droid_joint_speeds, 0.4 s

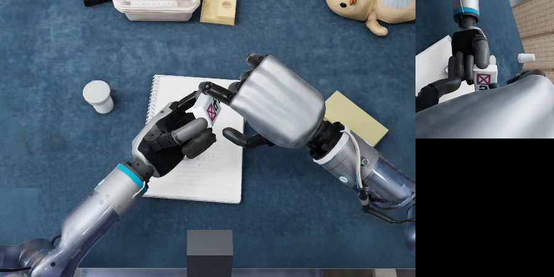R joints 38 -91 -1 -91 -111 85 -35, 302 -14 217, 28 74 -61, 45 46 76, 62, tips 15 77 129, 16 127 150, -9 77 97, -18 85 78, -40 99 85. L joints -16 -111 -12 -84 106 55 -92, 303 8 197, 6 -69 72, 89 -29 -36, 44, tips -18 87 114, -4 126 140, 9 86 83, 29 82 78, 45 94 67. Camera -2 1 705, 46 1 -89, 3 -100 1

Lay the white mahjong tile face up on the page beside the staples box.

[0.03, -0.09, 0.03, 0.09, 0.03, -0.02, 0.00, 0.39, 0.000, 0.000, 0.000, 0.000, 0.000, 0.000, 0.000, 0.000, 0.000, 0.000, 0.000, 0.000, 0.000, 0.000, 0.000, 0.00, 0.00, 0.00, 0.00, 0.00, 0.00, 0.00, 1.00, 0.000, 0.000, 0.000, 0.000, 0.000, 0.000, 0.000, 0.000, 0.000, 0.000, 0.000, 0.000, 0.000, 0.000, 0.000]
